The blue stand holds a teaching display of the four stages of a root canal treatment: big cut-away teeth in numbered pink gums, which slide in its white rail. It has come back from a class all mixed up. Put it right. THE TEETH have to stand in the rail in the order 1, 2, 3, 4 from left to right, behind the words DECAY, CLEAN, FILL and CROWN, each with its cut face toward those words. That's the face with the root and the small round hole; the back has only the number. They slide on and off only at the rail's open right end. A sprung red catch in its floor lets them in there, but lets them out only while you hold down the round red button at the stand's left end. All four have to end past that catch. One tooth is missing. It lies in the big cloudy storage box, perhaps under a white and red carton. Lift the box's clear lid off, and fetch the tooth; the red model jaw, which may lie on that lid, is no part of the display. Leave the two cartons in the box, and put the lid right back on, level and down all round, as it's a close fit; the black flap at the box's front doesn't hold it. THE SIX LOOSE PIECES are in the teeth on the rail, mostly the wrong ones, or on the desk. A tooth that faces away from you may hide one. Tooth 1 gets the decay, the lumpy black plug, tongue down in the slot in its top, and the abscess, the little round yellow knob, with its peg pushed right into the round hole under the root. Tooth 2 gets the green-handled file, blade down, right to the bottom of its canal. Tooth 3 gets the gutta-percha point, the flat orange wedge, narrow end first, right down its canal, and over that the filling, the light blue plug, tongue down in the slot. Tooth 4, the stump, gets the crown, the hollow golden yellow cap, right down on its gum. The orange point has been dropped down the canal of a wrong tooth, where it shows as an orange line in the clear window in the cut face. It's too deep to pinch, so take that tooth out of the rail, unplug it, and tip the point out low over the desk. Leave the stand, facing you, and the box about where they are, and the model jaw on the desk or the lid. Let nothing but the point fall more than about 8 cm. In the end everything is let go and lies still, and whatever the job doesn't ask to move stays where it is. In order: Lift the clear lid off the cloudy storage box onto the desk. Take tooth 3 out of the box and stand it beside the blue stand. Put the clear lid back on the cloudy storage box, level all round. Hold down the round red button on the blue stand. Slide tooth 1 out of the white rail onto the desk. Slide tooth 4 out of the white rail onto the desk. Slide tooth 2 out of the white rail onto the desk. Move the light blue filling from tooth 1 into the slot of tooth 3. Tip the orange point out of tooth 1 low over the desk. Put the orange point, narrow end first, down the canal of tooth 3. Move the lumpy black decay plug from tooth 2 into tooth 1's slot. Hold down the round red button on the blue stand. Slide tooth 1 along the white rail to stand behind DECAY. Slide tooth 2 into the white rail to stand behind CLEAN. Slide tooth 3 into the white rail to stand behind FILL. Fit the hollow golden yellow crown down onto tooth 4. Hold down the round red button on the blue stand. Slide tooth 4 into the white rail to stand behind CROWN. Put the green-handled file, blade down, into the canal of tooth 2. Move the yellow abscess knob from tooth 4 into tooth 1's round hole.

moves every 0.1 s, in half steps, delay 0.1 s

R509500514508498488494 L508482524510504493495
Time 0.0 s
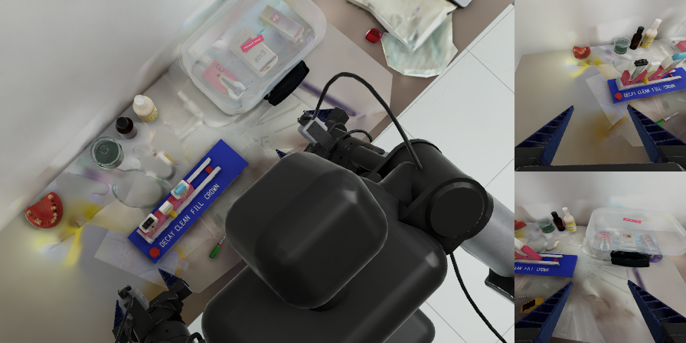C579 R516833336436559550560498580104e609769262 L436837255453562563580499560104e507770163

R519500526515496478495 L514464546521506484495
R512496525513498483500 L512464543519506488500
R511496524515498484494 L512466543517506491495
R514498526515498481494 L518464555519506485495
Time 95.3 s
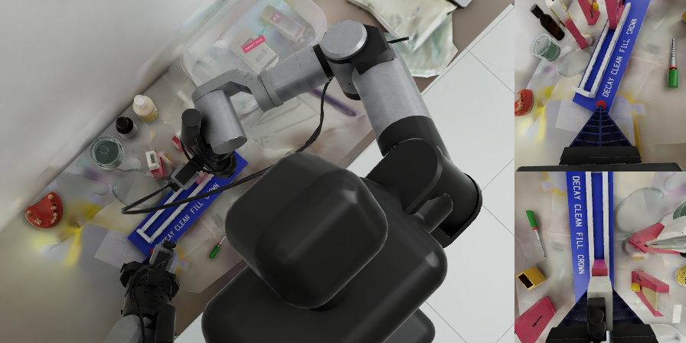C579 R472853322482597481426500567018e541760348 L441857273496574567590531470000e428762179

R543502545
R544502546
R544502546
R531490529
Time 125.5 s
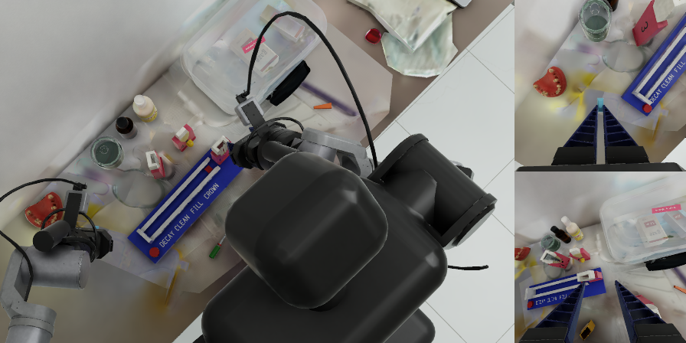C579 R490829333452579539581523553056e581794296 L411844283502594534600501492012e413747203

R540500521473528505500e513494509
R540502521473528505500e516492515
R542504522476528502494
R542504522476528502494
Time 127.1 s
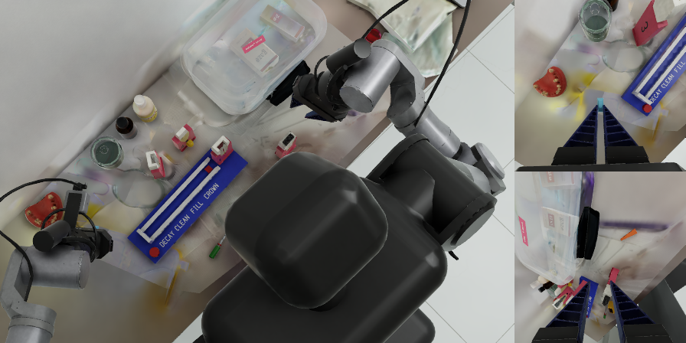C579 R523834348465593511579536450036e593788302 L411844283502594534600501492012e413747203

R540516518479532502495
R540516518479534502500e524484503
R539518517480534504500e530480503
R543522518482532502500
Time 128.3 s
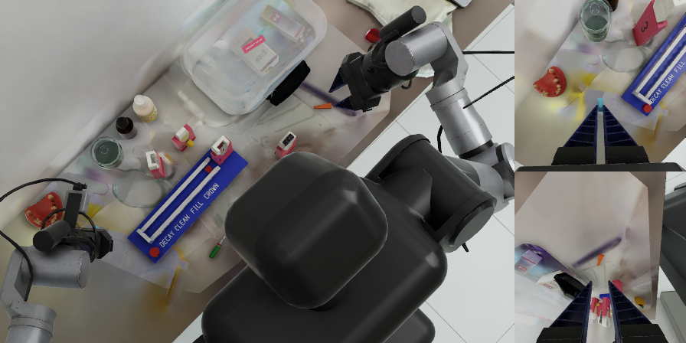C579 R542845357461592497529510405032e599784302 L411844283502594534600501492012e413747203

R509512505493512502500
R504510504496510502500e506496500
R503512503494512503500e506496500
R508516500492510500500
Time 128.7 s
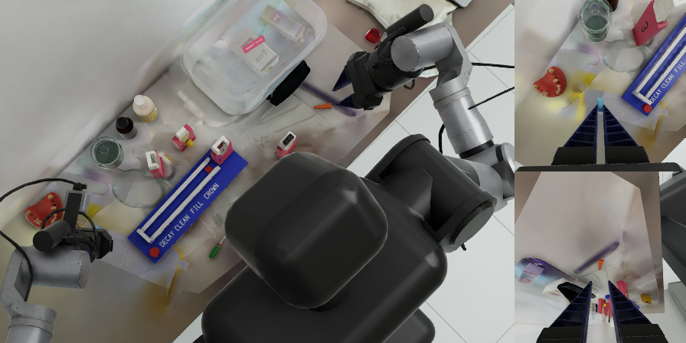C579 R543847359459591497521506402032e599784303 L411844283502594534600501492012e413747203

R507514498494508500500
R504510501496508502500
R504512501494510500500
R504510501494508500500
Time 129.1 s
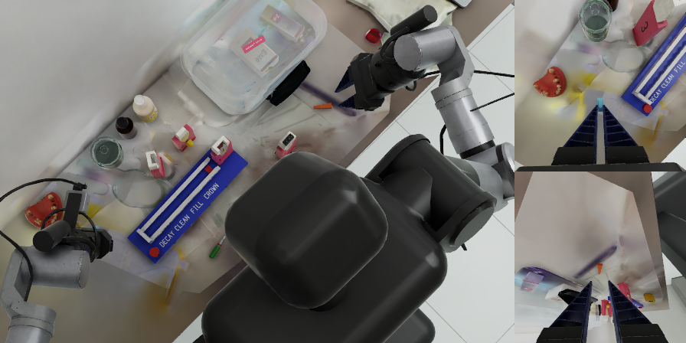C579 R545850358459591495515501401032e599784302 L411844283502594534600501492012e413747203

R501506501499506501500
R501504501
R501504499
hold
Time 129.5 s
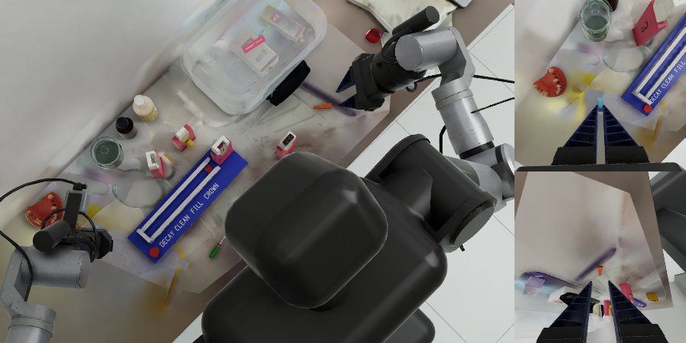C579 R544850359458591495513501401032e599784302 L411844283502594534600501492012e413747203

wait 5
R493516499497500500500
R487530499
R483530498
R489516498
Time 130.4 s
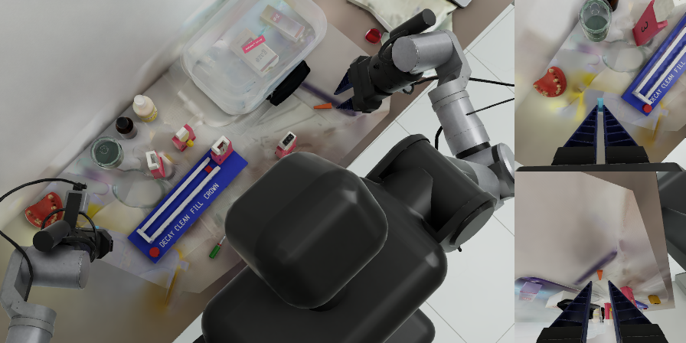C579 R543855358458591495512500401032e597785302 L411844283502594534600501492012e413747203

R490514499
R490514502
R490514499
R492512500
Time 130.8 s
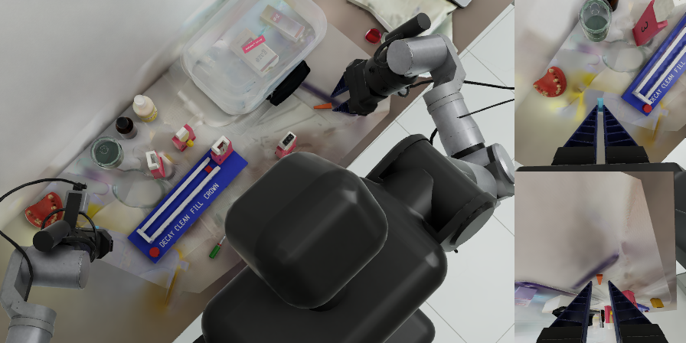C579 R542858358458591495512500401032e596786302 L411844283502594534600501492012e413747203

R492510500
R492508500
R493506502
R494506500500500500493
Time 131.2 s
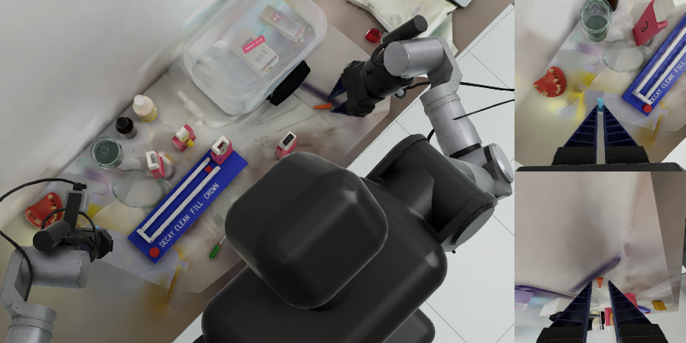C579 R541860358458591495512500401030e595787302 L411844283502594534600501492012e413747203

R493508502500500500493
R494504500501500501471
R494500500501500501474
R497500500500500500488
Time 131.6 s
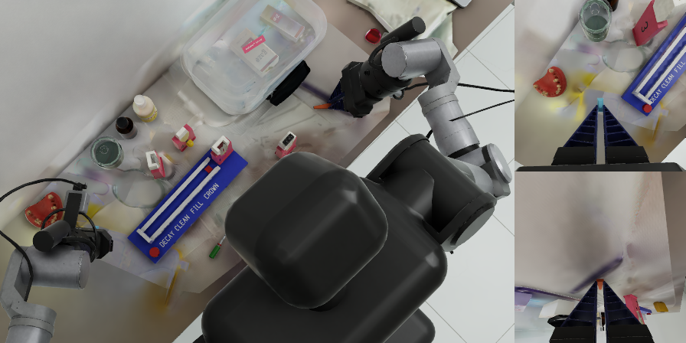C579 R540861358458591495512500401012e594787302 L411844283502594534600501492012e413747203

R499500501500500500488
R500500500500500500488
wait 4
R499474501501498501490
R499450501
R493448505511484502490
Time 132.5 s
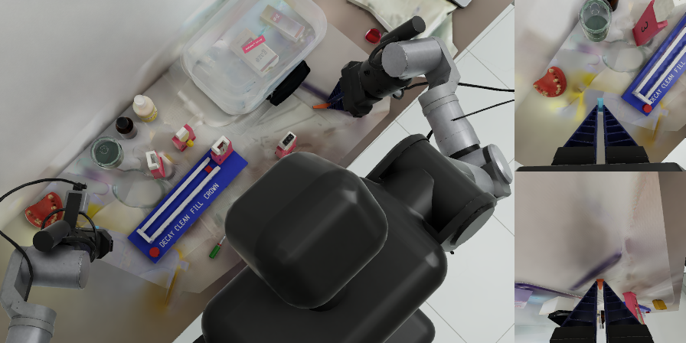C579 R540856358458590495512500401012e595787302 L411844283502594534600501492012e413747203

R487456505519472506490
R482458499520468508490
R482460499520470505490
R477462498520470505490
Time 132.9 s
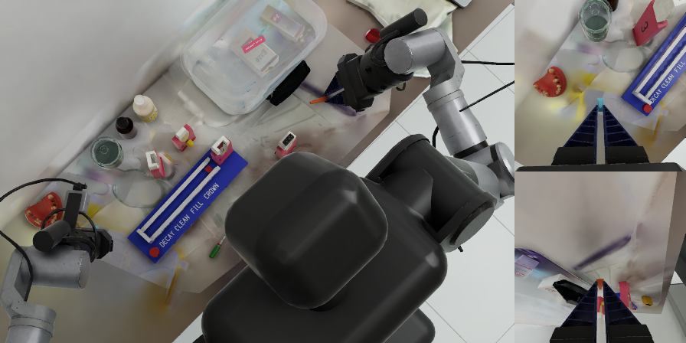C579 R535846359454589499535518408012e598785303 L411844283502594534600501492012e413747203

R472464495520468508490
R469464493520470508490
R467466494520470508490
R463466493521470506490
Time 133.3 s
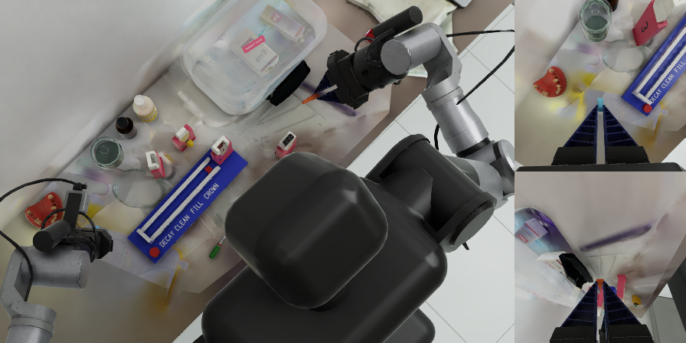C579 R529840358449586501552531420012e599784304 L411844283502594534600501492012e413747203

R459468492521470506490
R454468490523470508490
R453468489523470508490
R451470488523470508490
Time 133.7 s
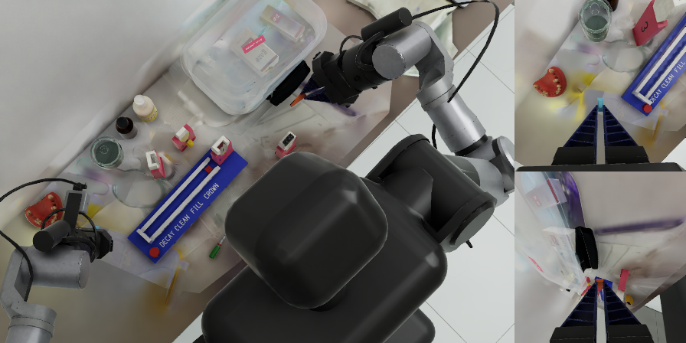C579 R521834356445583503565545439012e598784305 L411844283502594534600501492012e413747203

R449470488523470508490
R448472485523470508490
R447474484524470509490
R446476482523470508490
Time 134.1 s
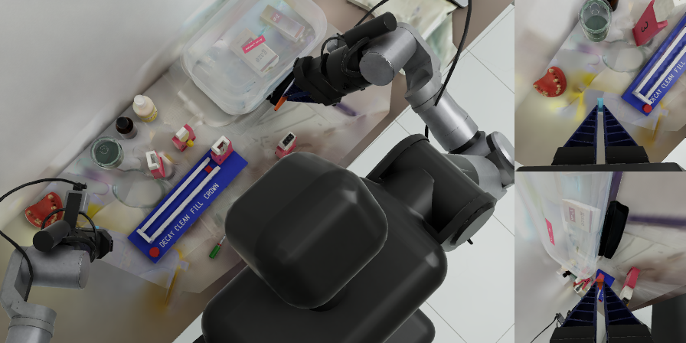C579 R510829353439579505573558463012e597785307 L411844283502594534600501492012e413747203

R443476482523472508490
R441476481524472509490
R441478478524472509490
R441480478523472508490
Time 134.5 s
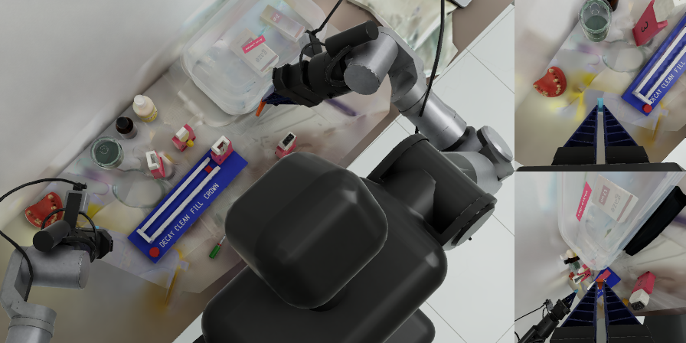C579 R499825349434575505574566490012e593786309 L411844283502594534600501492012e413747203

R441482475523470508490
R441482475524470509490
R441484475524472509490
R441486475524474509490
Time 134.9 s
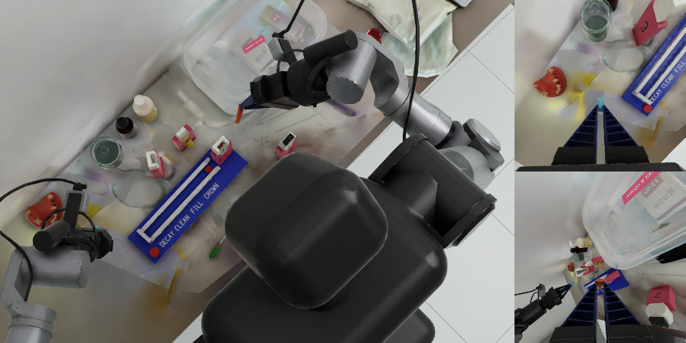C579 R487822345429570504570569517012e589787312 L411844283502594534600501492012e413747203

R440486474524472509490
R442488474524472509490
R442490474524474509490
R445492474524474509490
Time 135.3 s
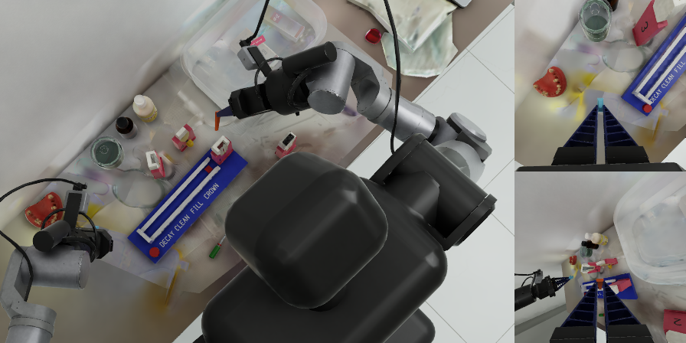C579 R475819340424565502560568543012e584788315 L411844283502594534600501492012e413747203

R445492474524474509490
R447496475524474509490
R448498474524474509490
R452500475524474509490
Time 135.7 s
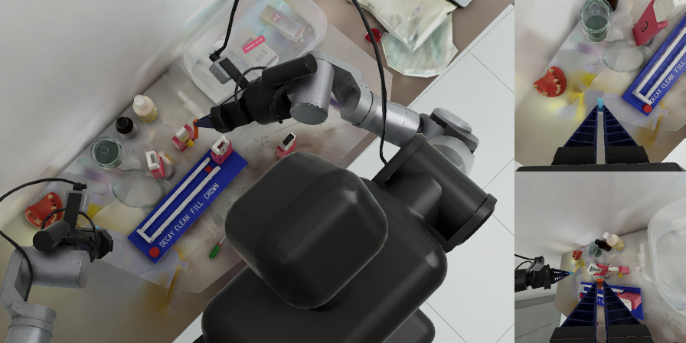C579 R463818335419559498542560568012e578789318 L411844283502594534600501492012e413747203

R452500475524474509490
R454502476524476509490
R455502475526476510490
R459506476526476510490
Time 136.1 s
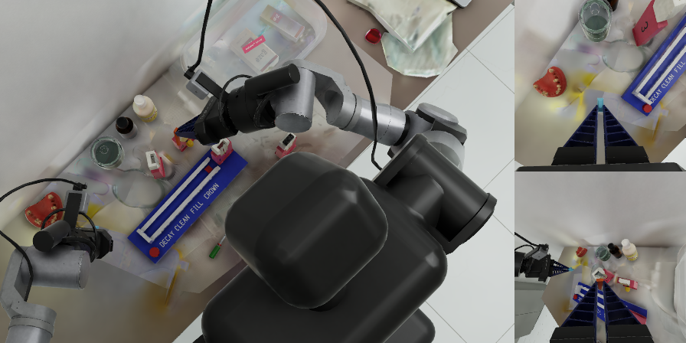C579 R454818330416554494524547585012e574789320 L411844283502594534600501492012e413747203

R462508479526476510490
R467508480526476510490
R470510480524476509490
R474512484526476508490
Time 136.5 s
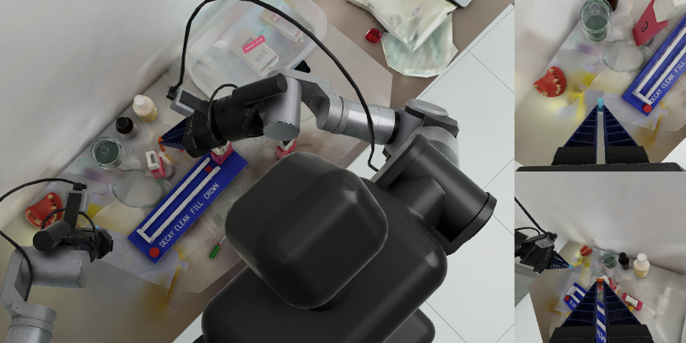C579 R447820326413549490507532594012e571789322 L411844283502594534600501492012e413747203

R480512487524480509490
R488510492516488506490
R491510492513488504490
R490508493516486506490
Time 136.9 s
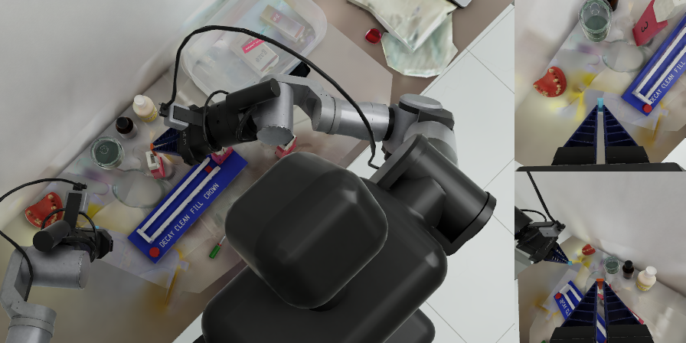C579 R444821324412546486494518598012e570788324 L411844283502594534600501492012e413747203

R491510495516488506490
R497510497510492504490
R498506496509492503490
R497508497512490505490
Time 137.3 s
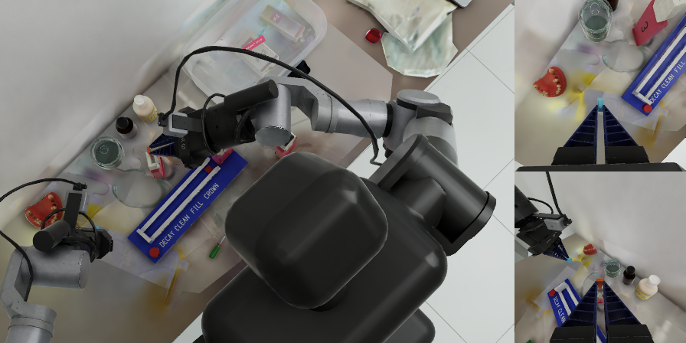C579 R442823323412543483485508599012e569787326 L411844283502594534600501492012e413747203

R496510496513488507490
R499512499513490504490
R500506500507494501490
hold
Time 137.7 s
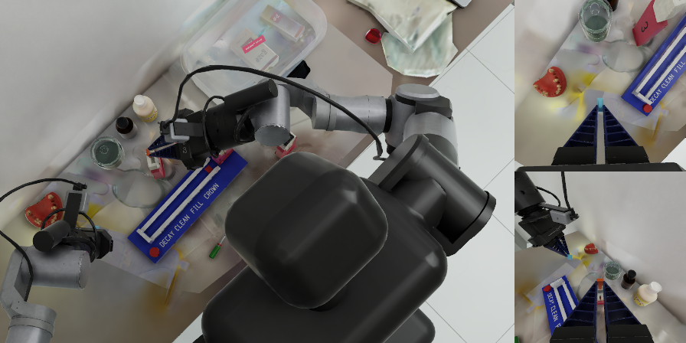C579 R442824322411542481479501598012e569786327 L411844283502594534600501492012e413747203

hold
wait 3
R501508499499510501490
R503512497499518501490
R504510490497514500490
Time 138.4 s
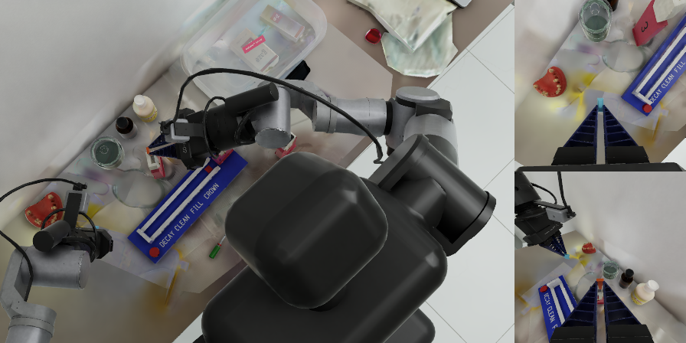C579 R442826322410542487486500599012e570787325 L411844283502594534600501492012e413747203

R503506494497506500490
R501508499
R501508499
R501510499
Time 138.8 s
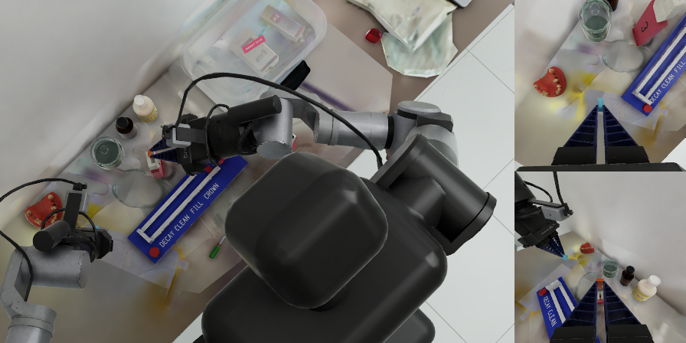C579 R442827322410542489488501599012e570790321 L411844283502594534600501492012e413747203

R500512497
R500510497
R500504497
hold
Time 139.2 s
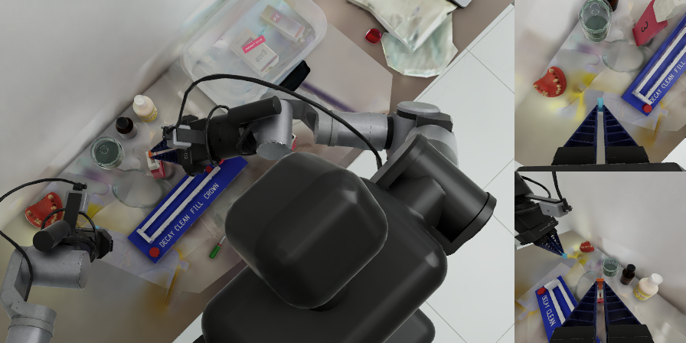C579 R442829322410542489488501599012e570790321 L411844283502594534600501492012e413747203

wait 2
R500510497
R500518497
R501522499
R500516500
